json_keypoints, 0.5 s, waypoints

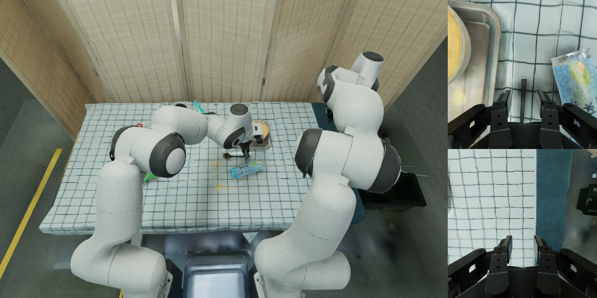R 586 -526 241, -1 0 -100, 3 -100 0, 30. L 543 -152 45, 2 -16 -99, -100 -8 -1, 35. Camera -110 -26 1099, 54 -1 -84, -1 -100 1
{"right": {"points": [587.1, -525.9, 361.1, 585.6, -501.0, 241.0, 587.2, -551.1, 241.1]}, "left": {"points": [540.4, -132.2, 163.2, 515.9, -154.1, 44.6, 570.3, -149.7, 45.1]}}

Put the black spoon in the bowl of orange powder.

{"right": {"points": [587.2, -526.1, 360.2, 586.0, -501.2, 240.1, 587.5, -551.6, 240.3]}, "left": {"points": [544.8, -136.8, 159.9, 517.6, -156.4, 41.5, 572.1, -155.1, 41.3]}}
